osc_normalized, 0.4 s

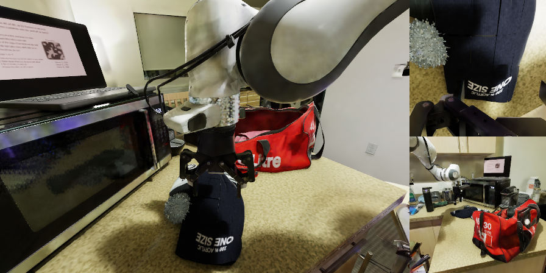R 548 293 114, 0 0 -100, -90 -44 0, 88. Camera 393 545 371, 54 -76 -37, -82 -57 -5

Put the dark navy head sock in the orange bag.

[-0.010, 0.041, -0.262, 0.000, 0.000, 0.000, -1.00]
